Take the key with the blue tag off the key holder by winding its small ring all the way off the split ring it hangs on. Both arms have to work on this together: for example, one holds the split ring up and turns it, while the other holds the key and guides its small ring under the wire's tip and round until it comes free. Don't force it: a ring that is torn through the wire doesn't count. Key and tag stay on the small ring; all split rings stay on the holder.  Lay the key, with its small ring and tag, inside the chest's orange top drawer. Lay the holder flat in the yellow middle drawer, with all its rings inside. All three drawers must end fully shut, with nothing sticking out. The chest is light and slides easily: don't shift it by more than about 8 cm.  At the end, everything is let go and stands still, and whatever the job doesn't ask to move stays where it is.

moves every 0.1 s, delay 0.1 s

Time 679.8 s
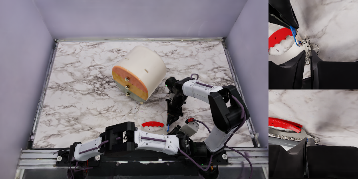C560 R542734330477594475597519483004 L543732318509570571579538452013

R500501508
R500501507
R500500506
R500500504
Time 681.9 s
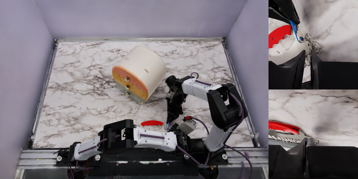C560 R543735333477594476597520483004 L541734320508573568578538451013

L507497501497501496500
L507496501497500496500
L506496501497500496500
L506496501498500496500
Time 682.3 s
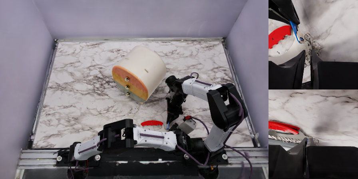C560 R543735333477594476597520483004 L541734320508574567578537450013

L506496501499500496500
L505497500500500497500
L504497499
L503497499
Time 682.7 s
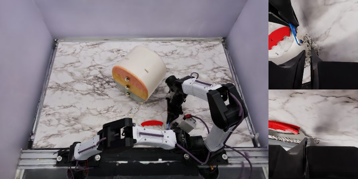C560 R543735333477594476597520483004 L542734320510575566579534449013

L501497499
L499497500
L499497500
L499497500
L499497500
L499497500
L499497501
L499497501
L499497501
L499498501
L499498501
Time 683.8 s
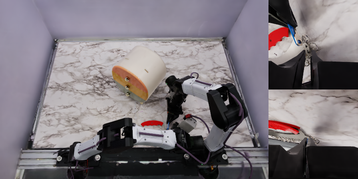C560 R543735333477594476597520483004 L543734320510575565580533449013

L500498501
L500498501
L501498501
L501498501
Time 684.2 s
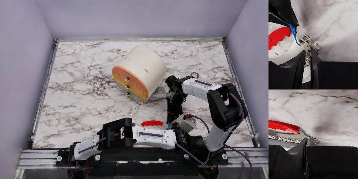C560 R543735333477594476597520483004 L542734320510575566579534449013

L502499501
L502499500
R500499501 L502497500
L501496500
R499499502 L500495500
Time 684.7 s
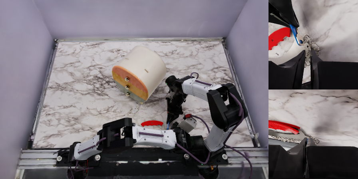C560 R543735333477594476597520483004 L543733321510574566579534450013

R499498503 L500493500
R498498504 L499494501500501499500
R498498505 L499496503
R498498505 L498499504500502498500
